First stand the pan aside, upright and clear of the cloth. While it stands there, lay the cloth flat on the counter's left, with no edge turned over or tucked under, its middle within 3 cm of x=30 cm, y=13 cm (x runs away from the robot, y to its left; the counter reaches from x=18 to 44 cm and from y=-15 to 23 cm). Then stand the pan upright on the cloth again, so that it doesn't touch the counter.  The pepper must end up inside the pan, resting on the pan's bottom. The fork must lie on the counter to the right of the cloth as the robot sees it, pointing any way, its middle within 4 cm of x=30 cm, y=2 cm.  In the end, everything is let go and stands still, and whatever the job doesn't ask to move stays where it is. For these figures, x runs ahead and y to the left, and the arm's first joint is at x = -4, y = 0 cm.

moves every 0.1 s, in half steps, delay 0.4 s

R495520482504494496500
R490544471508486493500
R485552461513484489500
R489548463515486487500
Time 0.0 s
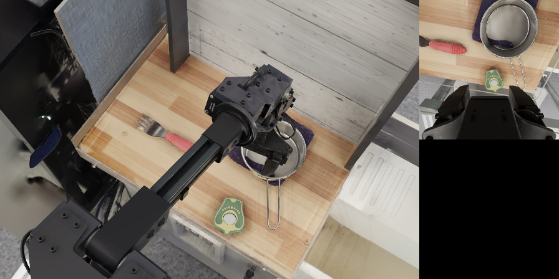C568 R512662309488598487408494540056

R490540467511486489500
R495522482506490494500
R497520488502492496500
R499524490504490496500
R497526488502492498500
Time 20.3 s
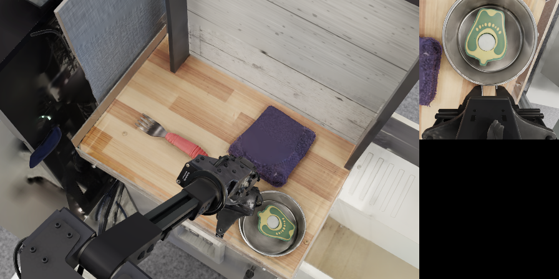C568 R507687298500600500532500595023

hold
R498472506500502498500
R499444510500504500500
R482450531500510500500
R472464558504514496500
R458482565502510498500
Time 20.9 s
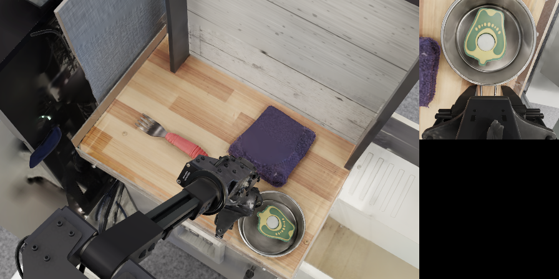C568 R507687298499600499534501594034

R456492567500508500500
R462498557498506502500
R463506551498508502500
R467506548498508500500
R469506542498506500500
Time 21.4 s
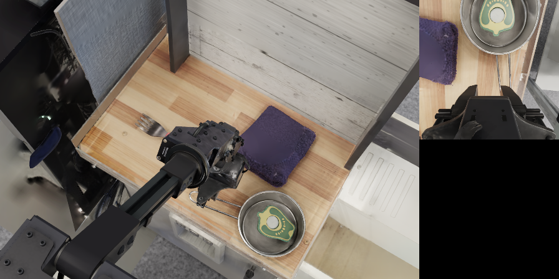C568 R502678308500600501546499589034

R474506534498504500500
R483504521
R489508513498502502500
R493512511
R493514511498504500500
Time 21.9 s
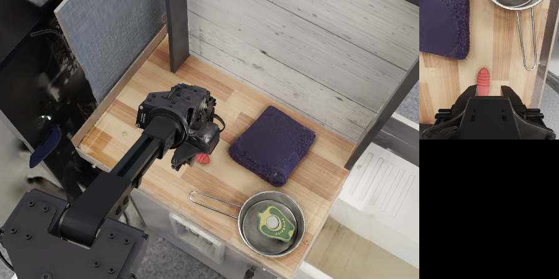C568 R494679320500600502553499585034

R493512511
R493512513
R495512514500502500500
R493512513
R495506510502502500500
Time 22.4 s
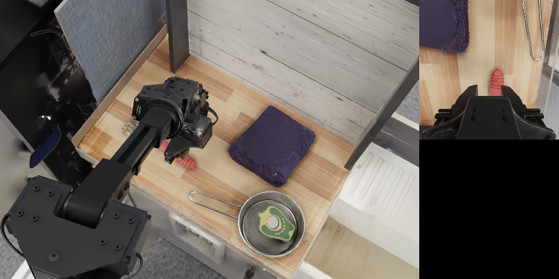C568 R492682323499600499556501583034

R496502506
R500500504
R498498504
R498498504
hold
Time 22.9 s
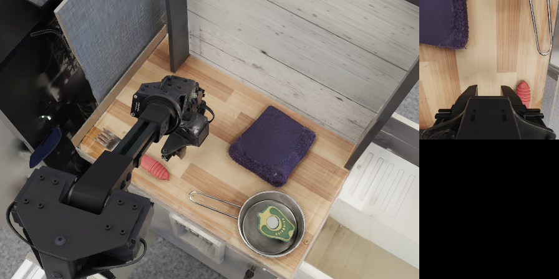C568 R491684324499600499557501582034

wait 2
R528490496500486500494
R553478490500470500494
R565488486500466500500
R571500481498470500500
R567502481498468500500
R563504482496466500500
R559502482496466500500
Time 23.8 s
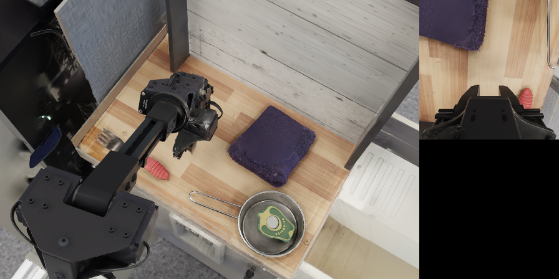C568 R498682325500600501541499591028

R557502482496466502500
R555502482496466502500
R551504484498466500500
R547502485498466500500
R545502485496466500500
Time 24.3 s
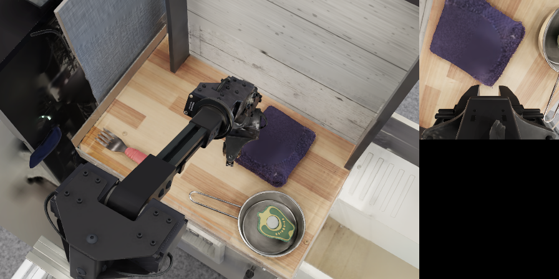C568 R511682323500600502512498599028

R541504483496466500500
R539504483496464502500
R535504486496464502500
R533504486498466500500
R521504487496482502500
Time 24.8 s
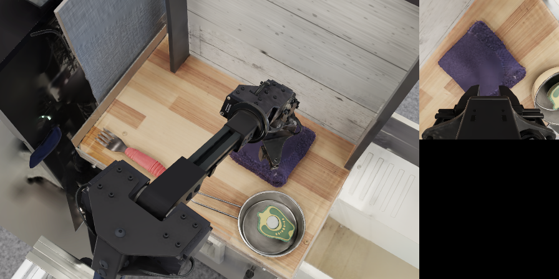C568 R522682322501600503478498598028

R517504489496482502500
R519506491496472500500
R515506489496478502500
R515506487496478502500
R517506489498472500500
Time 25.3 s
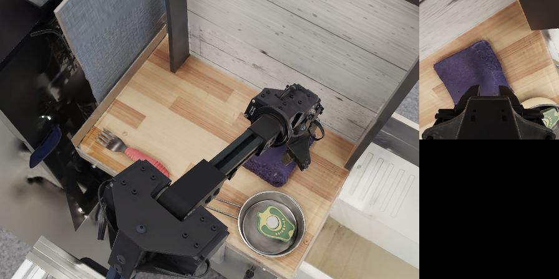C568 R529683320500600502452498588028

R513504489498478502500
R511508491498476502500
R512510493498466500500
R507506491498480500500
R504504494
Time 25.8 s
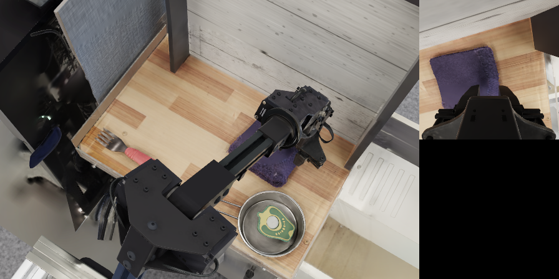C568 R532684320501600502433499574028

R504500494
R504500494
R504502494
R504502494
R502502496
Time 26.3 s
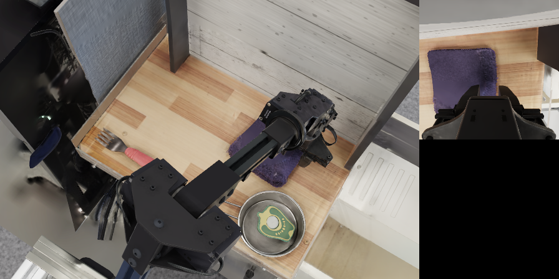C568 R533685319500600501423499563028

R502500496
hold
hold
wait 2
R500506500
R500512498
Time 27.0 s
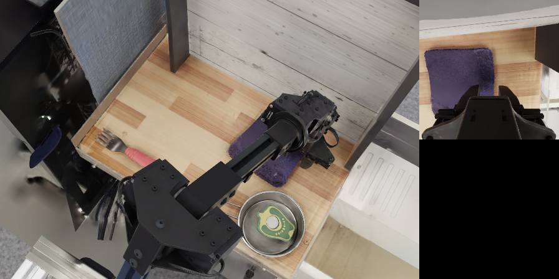C568 R534685319500600501422499563028

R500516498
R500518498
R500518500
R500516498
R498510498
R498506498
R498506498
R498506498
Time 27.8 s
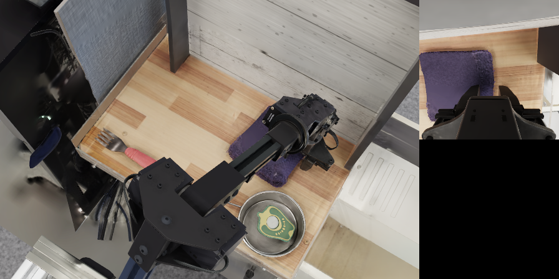C568 R534688319500600501422499563028

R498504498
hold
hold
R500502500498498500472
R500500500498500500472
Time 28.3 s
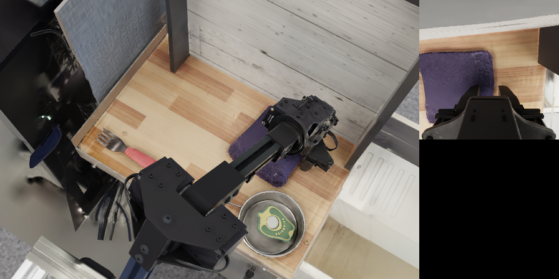C568 R534688319501600502422499563028

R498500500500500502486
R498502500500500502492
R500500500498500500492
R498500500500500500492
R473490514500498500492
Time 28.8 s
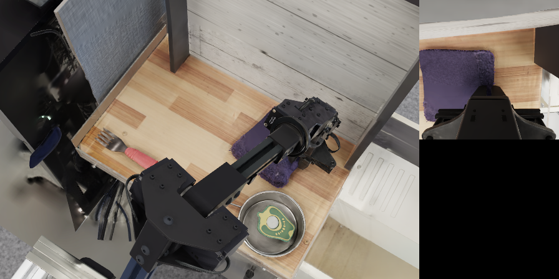C568 R535688318501600501422500563009

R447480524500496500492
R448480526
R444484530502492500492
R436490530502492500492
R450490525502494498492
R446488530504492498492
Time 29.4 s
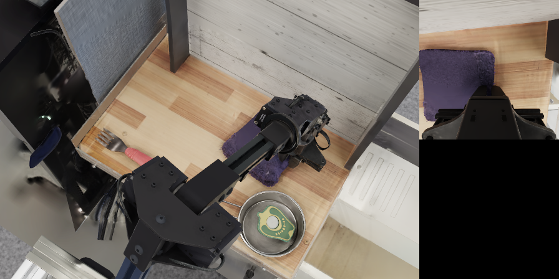C568 R530689320500600500422500562009

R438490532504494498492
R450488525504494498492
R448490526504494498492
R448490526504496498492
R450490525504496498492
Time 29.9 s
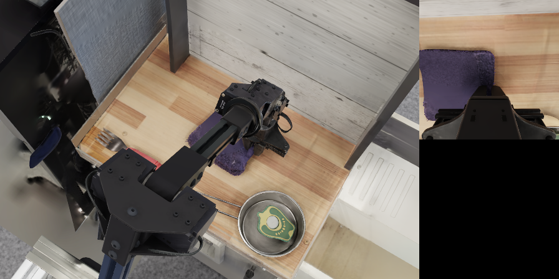C568 R517688325499600498419500558009

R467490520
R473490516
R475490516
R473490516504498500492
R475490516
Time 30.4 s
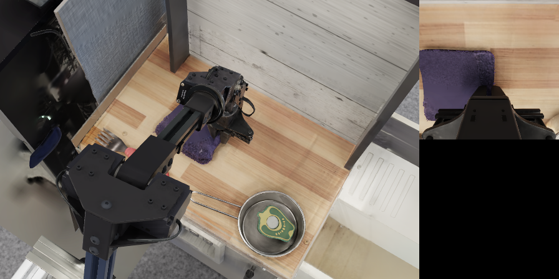C568 R505688329499600498416501555009

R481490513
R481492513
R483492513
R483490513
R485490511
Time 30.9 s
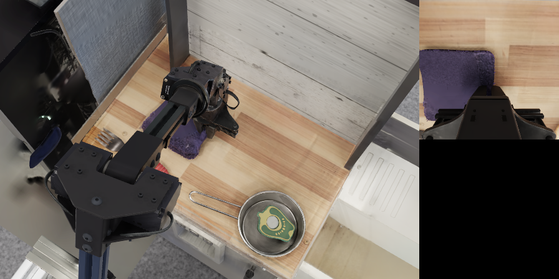C568 R500688331499600498416501554009

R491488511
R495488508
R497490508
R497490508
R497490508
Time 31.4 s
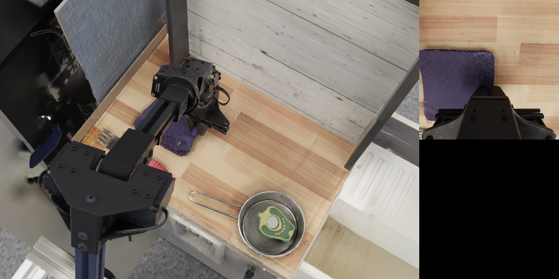C568 R497688333500600498415501553009

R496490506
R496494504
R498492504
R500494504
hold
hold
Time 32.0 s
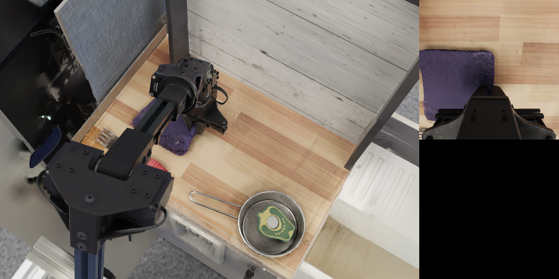C568 R496688333499600498416501554009

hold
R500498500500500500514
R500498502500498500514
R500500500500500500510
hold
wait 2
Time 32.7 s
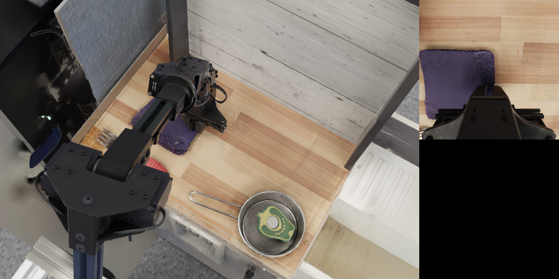C568 R496688333499600499416500554021

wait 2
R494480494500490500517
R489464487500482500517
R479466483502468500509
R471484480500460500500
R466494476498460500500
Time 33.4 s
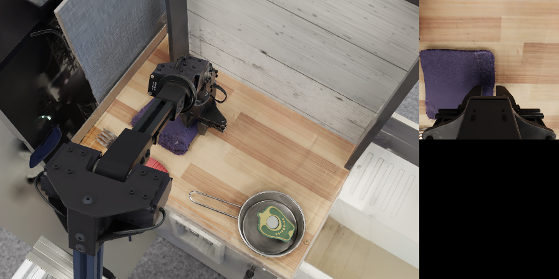C568 R496687334500600500415500553029

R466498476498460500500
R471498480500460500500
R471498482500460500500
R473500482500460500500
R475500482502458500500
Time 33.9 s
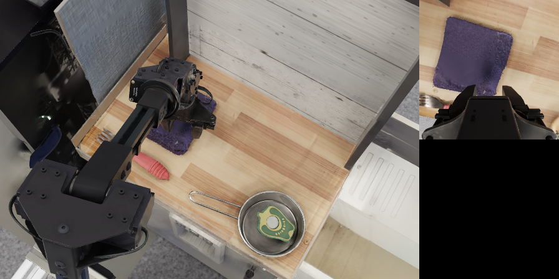C568 R490682329500600499404500527038

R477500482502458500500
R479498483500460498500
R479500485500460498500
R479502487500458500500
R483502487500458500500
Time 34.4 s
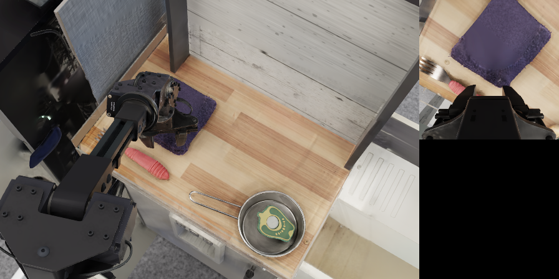C568 R484682324500600499400499491038

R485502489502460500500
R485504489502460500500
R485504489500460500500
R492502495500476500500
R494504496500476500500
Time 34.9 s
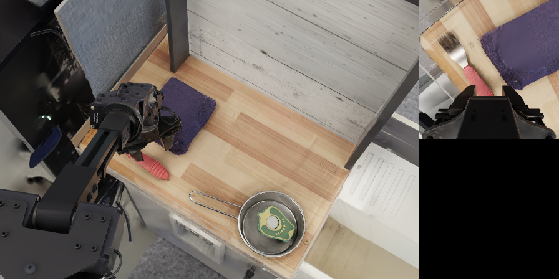C568 R479682321500600499410499457038

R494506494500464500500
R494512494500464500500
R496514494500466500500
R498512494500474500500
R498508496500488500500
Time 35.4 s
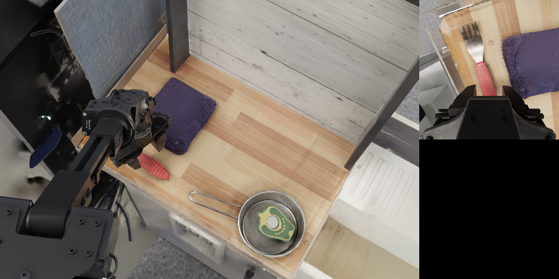C568 R476683320500600499426499433038

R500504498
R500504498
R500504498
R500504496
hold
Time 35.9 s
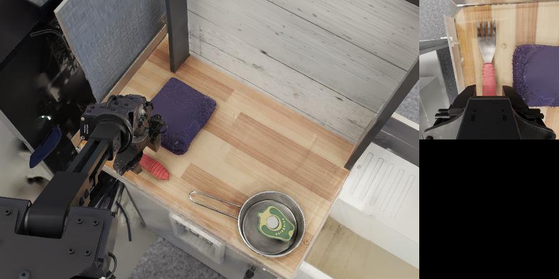C568 R476685319500600501440500420038

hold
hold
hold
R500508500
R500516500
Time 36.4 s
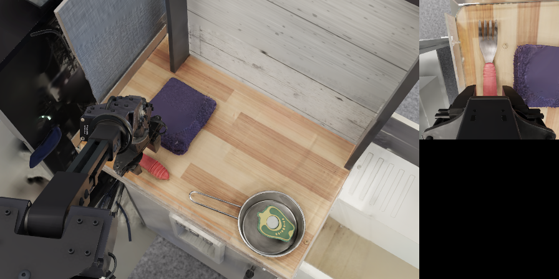C568 R476685319500600501441500419038

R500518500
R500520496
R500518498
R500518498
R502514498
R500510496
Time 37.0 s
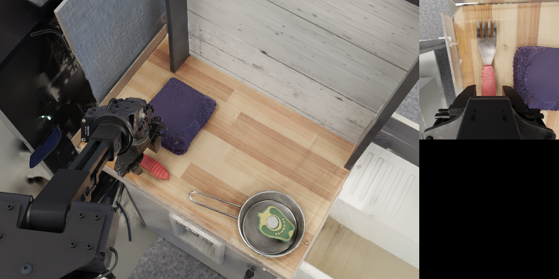C568 R476687319500600502442502419038

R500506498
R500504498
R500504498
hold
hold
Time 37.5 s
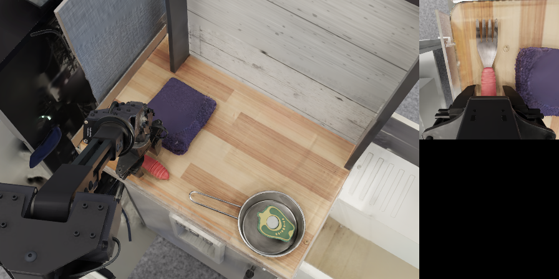C568 R476689319500600502442501419038

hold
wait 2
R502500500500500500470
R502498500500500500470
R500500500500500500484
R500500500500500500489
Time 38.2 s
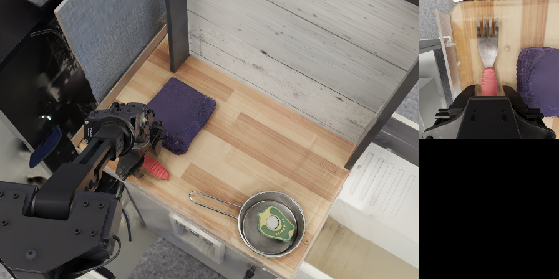C568 R476690319500600501442501419038

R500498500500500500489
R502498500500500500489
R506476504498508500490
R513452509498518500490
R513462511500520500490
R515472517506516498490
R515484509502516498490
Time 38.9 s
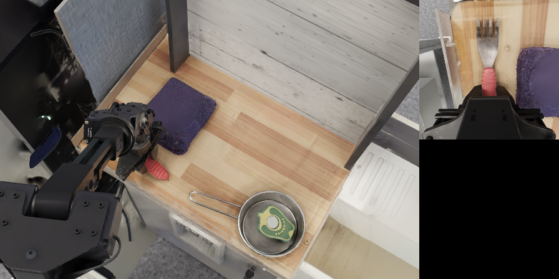C568 R476690319500600500442500419020

R515484509502516500490
R513486509502512500490
R508488505502506500490
R504490504
R504492504
